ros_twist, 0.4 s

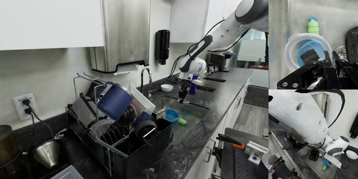R 474 -395 40, 1 21 -98, 7 98 21, 10. Camera 241 564 472, 54 -77 -34, -82 -57 -1

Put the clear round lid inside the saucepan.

twist: {linear: {x: 0.054, y: 0.033, z: -0.061}, angular: {x: 0.19, y: 0.00, z: -0.01}}
gripper: {position: 0.000}
